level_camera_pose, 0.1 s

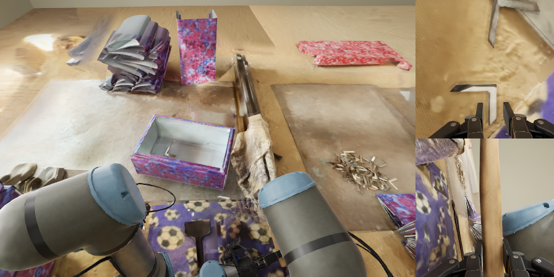R 261 857 229, 93 0 36, 6 -98 -16, 28. L -308 985 390, 0 100 0, 69 0 72, 30. Camera 1005, 0 73 68, 100 0 0
R565714307593500536506402484028 L423746347500600500569500572030

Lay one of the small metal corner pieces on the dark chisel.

R565714307593500536506402484000 L423747347500600500569500573030
